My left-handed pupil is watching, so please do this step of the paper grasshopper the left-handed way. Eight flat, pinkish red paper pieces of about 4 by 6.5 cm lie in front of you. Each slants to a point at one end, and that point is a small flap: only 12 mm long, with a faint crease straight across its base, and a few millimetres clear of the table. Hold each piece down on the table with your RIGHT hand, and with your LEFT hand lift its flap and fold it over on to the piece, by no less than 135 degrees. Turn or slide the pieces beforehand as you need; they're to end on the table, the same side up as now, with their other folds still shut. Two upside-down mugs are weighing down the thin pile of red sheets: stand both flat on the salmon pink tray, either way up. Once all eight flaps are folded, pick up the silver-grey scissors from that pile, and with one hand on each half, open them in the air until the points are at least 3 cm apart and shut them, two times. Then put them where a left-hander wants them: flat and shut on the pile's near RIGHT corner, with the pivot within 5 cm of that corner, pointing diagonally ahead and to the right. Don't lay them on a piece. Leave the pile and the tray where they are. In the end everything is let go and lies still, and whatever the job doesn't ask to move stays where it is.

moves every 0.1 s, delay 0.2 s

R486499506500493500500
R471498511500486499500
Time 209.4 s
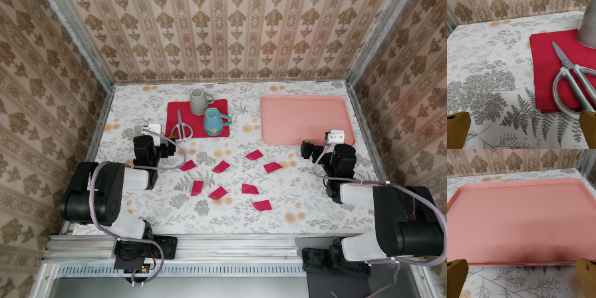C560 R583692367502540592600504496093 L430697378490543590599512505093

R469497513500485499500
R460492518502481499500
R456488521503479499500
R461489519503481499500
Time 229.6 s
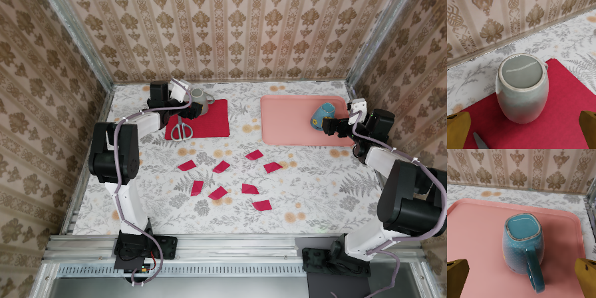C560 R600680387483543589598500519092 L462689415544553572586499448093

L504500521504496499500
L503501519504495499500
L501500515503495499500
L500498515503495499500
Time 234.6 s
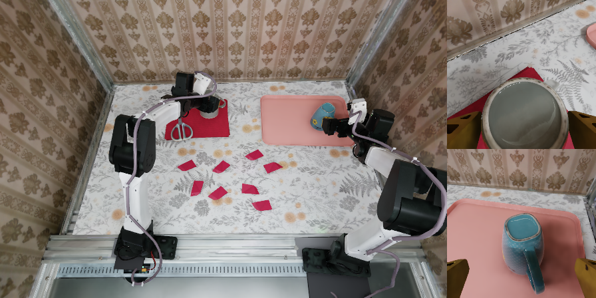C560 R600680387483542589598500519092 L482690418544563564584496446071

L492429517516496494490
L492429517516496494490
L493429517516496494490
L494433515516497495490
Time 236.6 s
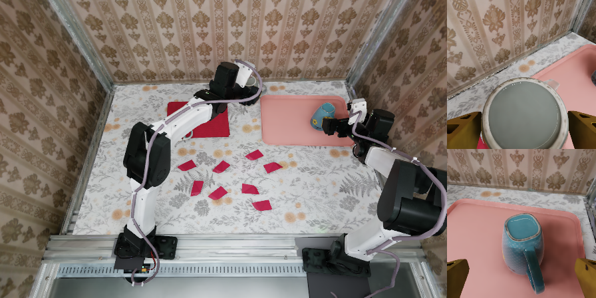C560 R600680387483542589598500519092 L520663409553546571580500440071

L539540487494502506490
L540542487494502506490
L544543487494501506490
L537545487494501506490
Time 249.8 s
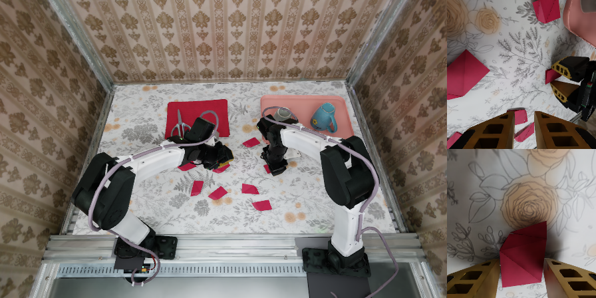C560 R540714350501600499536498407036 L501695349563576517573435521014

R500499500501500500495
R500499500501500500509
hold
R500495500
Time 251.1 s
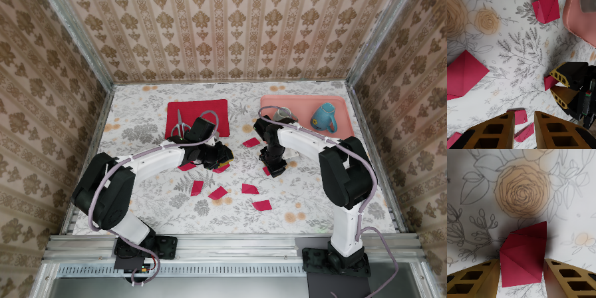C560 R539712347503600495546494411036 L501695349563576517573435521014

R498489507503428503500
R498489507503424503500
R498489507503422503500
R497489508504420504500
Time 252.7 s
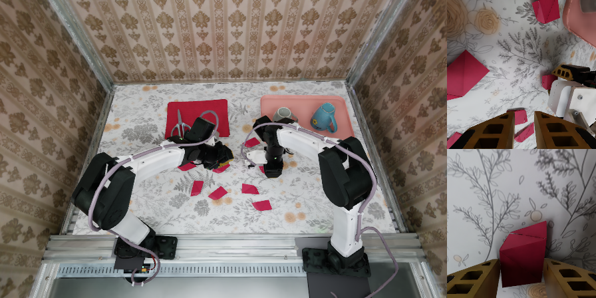C560 R538712346502600495489506599036 L501695349563576517573435521014

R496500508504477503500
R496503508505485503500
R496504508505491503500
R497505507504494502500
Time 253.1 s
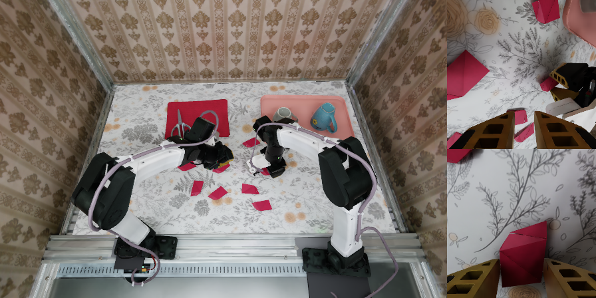C560 R538712347502600495458506590036 L501695349563576517573435521014

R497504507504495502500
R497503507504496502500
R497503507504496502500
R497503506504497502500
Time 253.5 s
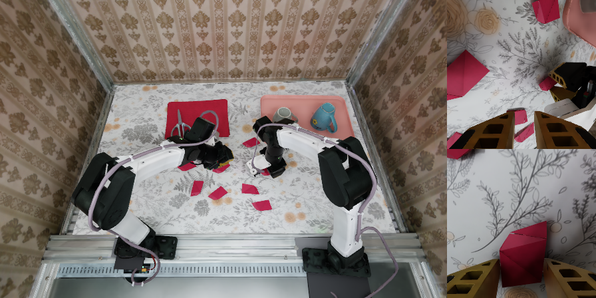C560 R538712347502600495454505589036 L501695349563576517573435521014

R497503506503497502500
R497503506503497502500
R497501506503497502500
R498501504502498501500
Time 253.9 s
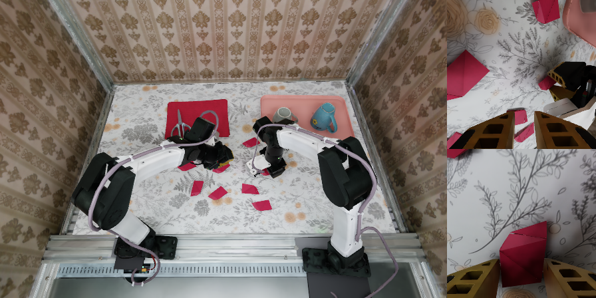C560 R538713347501600496454504588036 L501695349563576517573435521014

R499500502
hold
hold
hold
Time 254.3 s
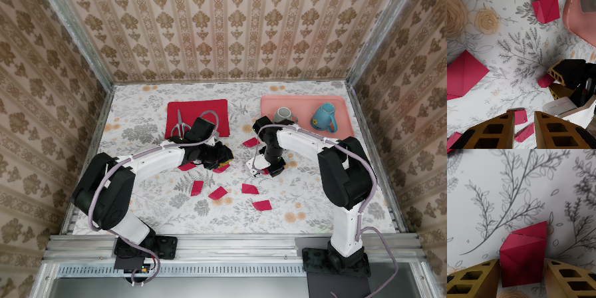C560 R537713348500600498451501587036 L501695349563576517573435521014

hold
R501500500500501500514 L496501493
R501500500500500500511 L492500485
R501492500500500500505 L489501479
R500484500 L488501478
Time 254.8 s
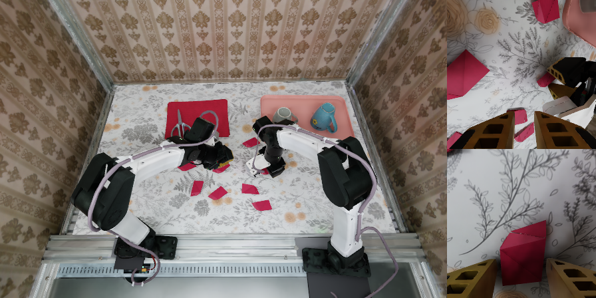C560 R537713349500600498451501587045 L501694348563576517573434521014

R500474500 L490502477
R500464500 L490503476
R490466492501508500500 L490503476
R482471482501515500500 L489503476
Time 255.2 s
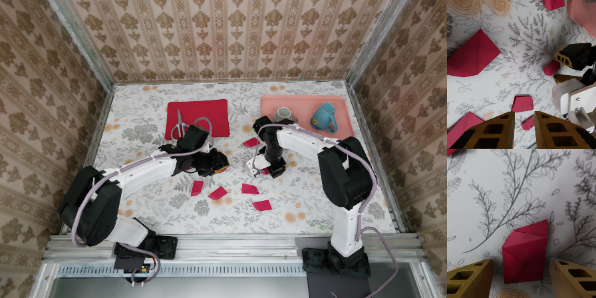C560 R537712348500600498451502587047 L497694341564575518572434519014

R474477473501522500500 L489504476497498501500
R472481469501527500500 L488505475496498501500
R475484468500530500506 L488507474496498502500
R479486470500530500506 L487508474495498503500
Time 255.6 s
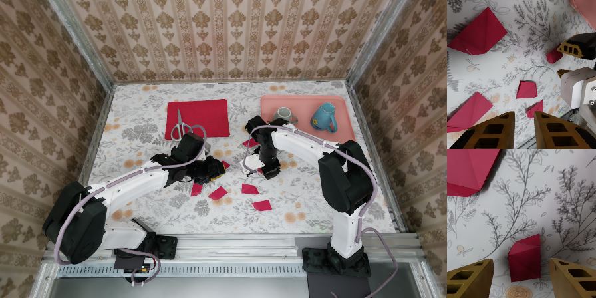C560 R531708344500600499459501591047 L494692334565574519572432517014

R486487479500525500500 L490509479495498503500
R489487482500523500500 L489510481494498504500
R491487484500522501500 L489511481494498504500
R491487484500520501500 L488511480494498504500
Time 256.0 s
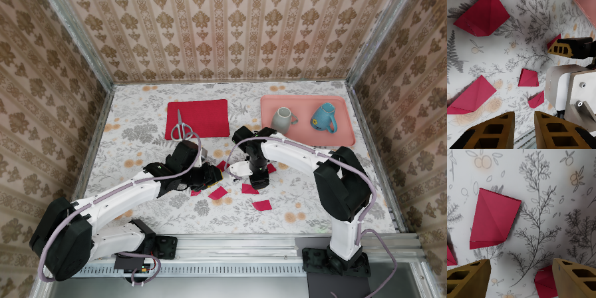C560 R523707336501600499480502598053 L492691329566572520571431516014

R492487485500517501500 L489511482494498504500
R494488488501516501500 L490511484493498504500
R496489490501515501500 L490512484493498505500
R496490491501514501500 L490512484494498505500
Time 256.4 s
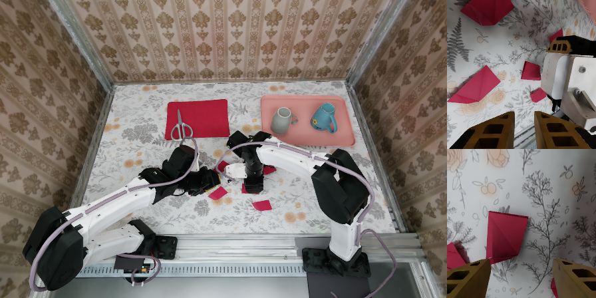C560 R520707332501600498495502600053 L491691325566572521570431516014

R495490492501514501500 L490512483494498504500
R494491493502514501500 L490512484494498504500
R495492494501512501500 L491512486494498504500
R497491496501509502500 L492511489494498505500
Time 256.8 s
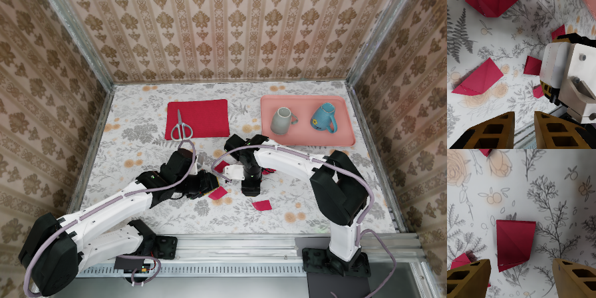C560 R518708330502600498506502600053 L490691322566572521570431516014

R498491498502506502500 L493511491494498505500
R499491499502504502500 L494511492494498505500
R499490500502504502500 L494510493494499504500
R497489501502503502500 L495510493494499504500
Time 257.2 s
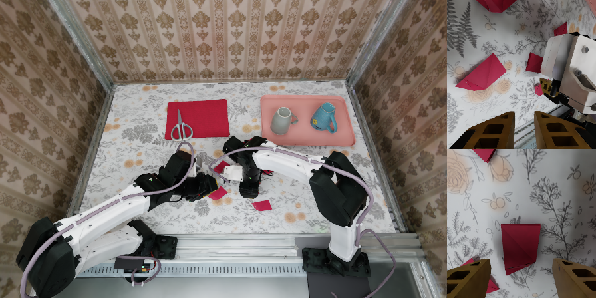C560 R518708329503600497512502599053 L489692321566572521570431517014

R497490501502502502500 L496509494495499503500
R498491501 L497507495496499502500
R498494500 L498506497497499502500
R499497500 L499504498
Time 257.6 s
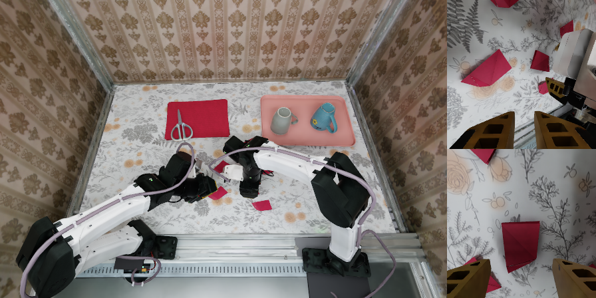C560 R518707329501600498514501599053 L488693320564574519572433520014

L500502499
L500502500
hold
hold
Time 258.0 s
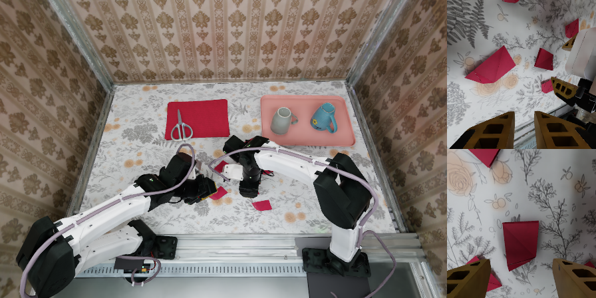C560 R517706329501600499515501599053 L488694319563575518572434522014

hold
hold
hold
R498506500
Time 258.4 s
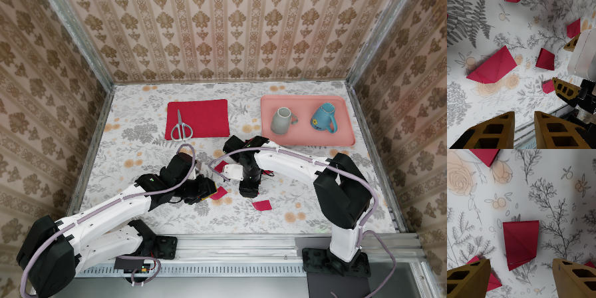C560 R518706328501600499515501599053 L487694319563576517573435522014

R497511499500498500500
R497515499
R497516499500497500500
R498519500
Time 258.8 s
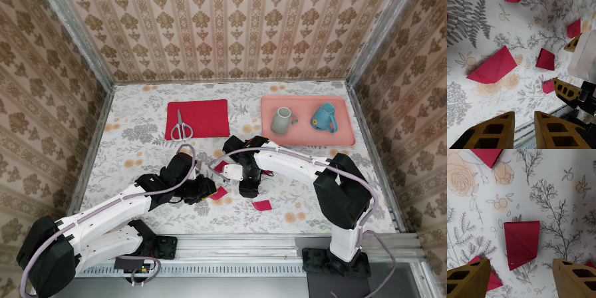C560 R517706328501600499514501599053 L487694319563576517573435522014

R500522500
R501525500
R501525499
R501525499
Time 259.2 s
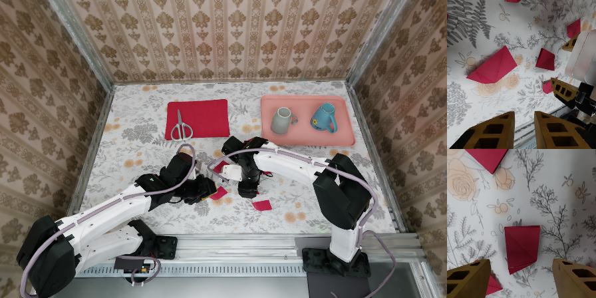C560 R516706328500600500513500599053 L487694319563576517573435522014

R501526499
R502525498
R502524498498499498500
R503522498498499498500
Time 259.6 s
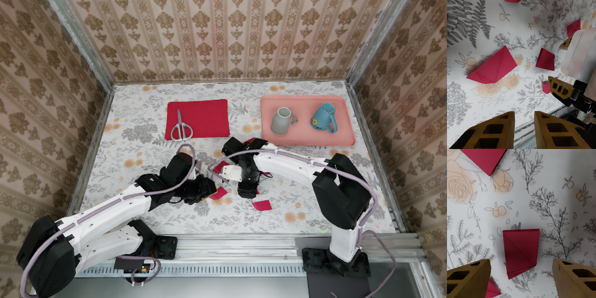C560 R516707329499600501513499599053 L487694319563576517573435522014

R503522498498498498500
R503522497498498498500
R503522497498499498500
R502518498498499498500
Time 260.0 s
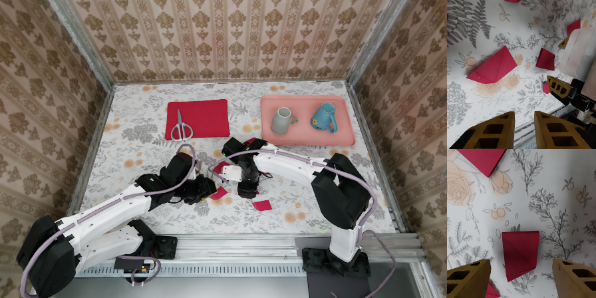C560 R516708329499600501513499599053 L487694319563576517573435522014

R500509500
R499502502
hold
hold
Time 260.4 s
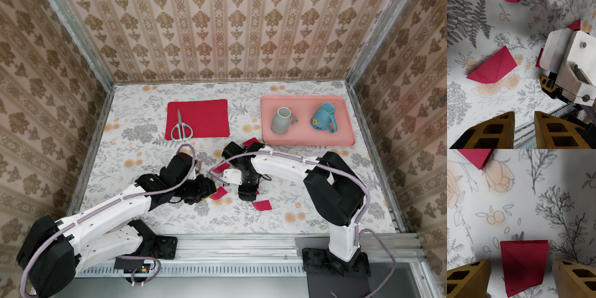C560 R517713328501600499513501599053 L487694319563576517573435522014

hold
hold
R501500499500500500495
R501500499500500500495
R501500499500500500495
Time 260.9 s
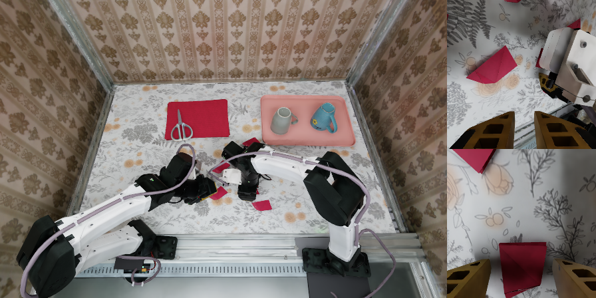C560 R516713328500600499512500599052 L487694319563576517573435522014

R501499500500500500495
R501499499500500500495
R501499499499500500495
R501499499499500500495
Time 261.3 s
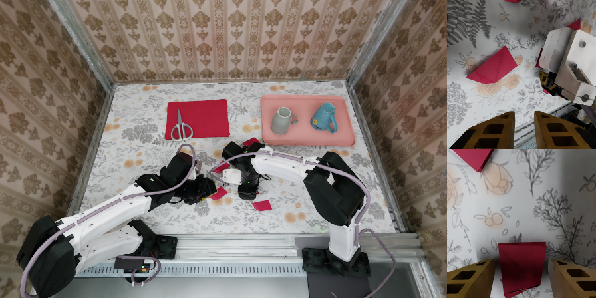C560 R516714328501600500512500599044 L487694319563576517573435522014

R501499499499500500495
R501499499499500500495
R501499499499500500495
R501499499499500500495
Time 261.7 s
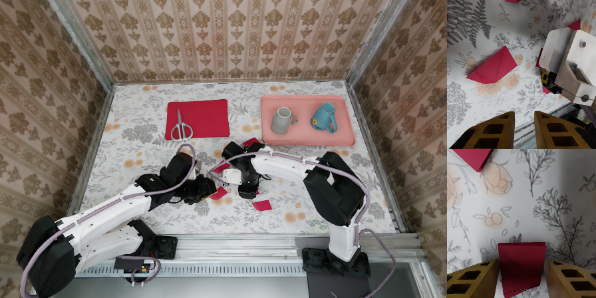C560 R516714328501600500512500599037 L487694319563576517573435522014

R501499499499500500495
R501499499499500500495
R500499499499500500509
hold
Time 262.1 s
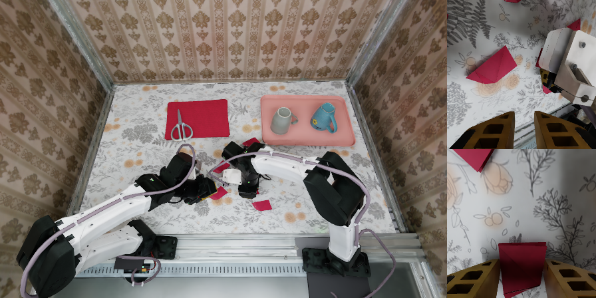C560 R516714328501600500512500599036 L487694319563576517573435522014

R500495498
R500490498
R500486499
R500481499
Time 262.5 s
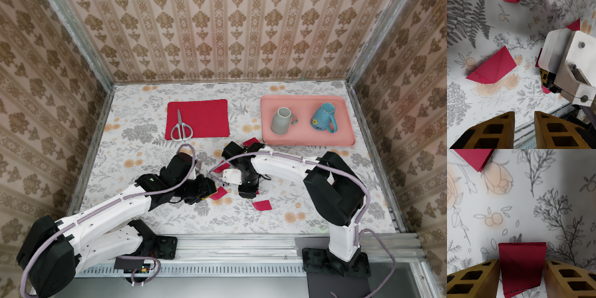C560 R517714328501600500512500599036 L487694319563576517572435522014

R506482502501509501500
R511484505503517502500
R515485505504523502500
R518488504504525502500
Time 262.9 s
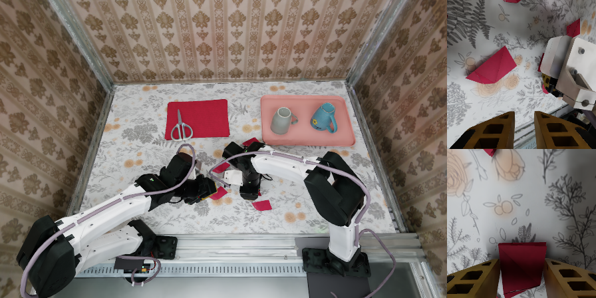C560 R518712326503600496513503599036 L487694319563576517572435522014

R515492503503523502500
R508493504504536501500
R501493506504551502500
R497492506505563502500
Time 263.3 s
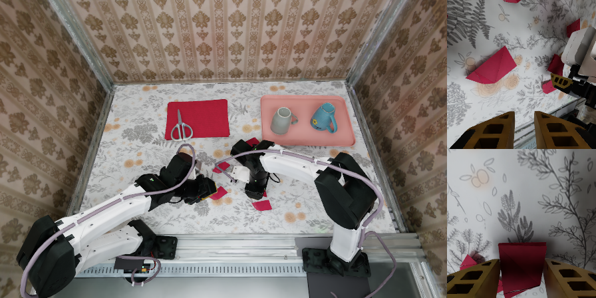C560 R524711326503600496534503594036 L487694319563576517572435522014

R497492506505569501500
R498492507505572501500
R498492507505574501500
R498492507505574501500
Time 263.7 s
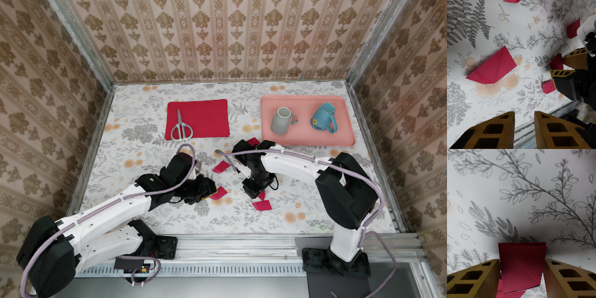C560 R525711326504600496577500563036 L487694319563576517572435522014

R498492507505575501500
R498492507505575501500
R498492507505575501500
R498496507505563501500
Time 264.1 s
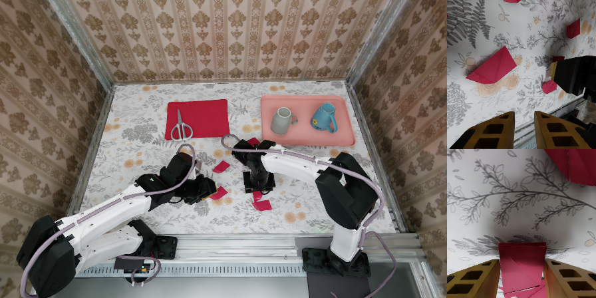C560 R525711326504600495600497501036 L487694319563576517572435522014

R499499507505549501500
R499500508506536501500
R497501509506523502500
R496502511506515502500
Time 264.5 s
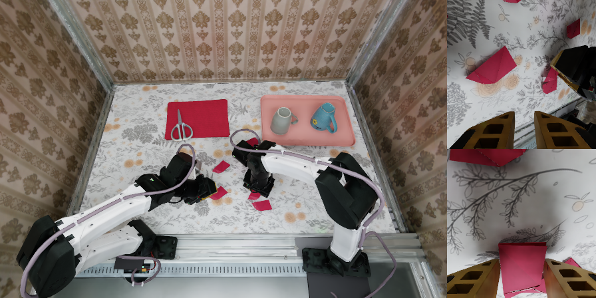C560 R525712325504600494586494449036 L487694319563576517572435522014

R496502511506509502500
R497503510506506502500
R498503509505505501500
R498501509505505501500
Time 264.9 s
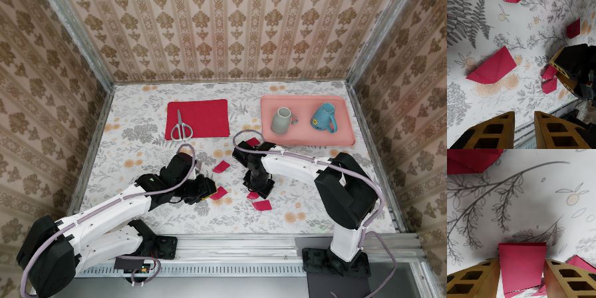C560 R525713325503600495579495438036 L487694319563576517572435522014

R497500509505504501500
R498500509505504501500
R498500509504504501500
R499499508504503501500
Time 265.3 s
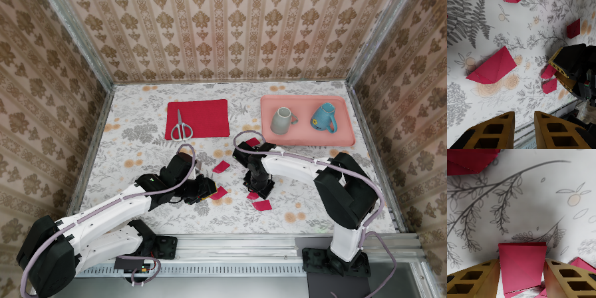C560 R525713325502600495578495437036 L487694319563576517572435522014

R500499506503502500500
R501499505
R502499503
R502499502
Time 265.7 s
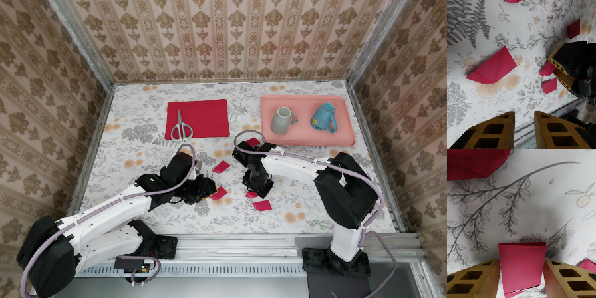C560 R524713327501600497576498435036 L487694319563576517572435522014

R502499501
hold
hold
hold
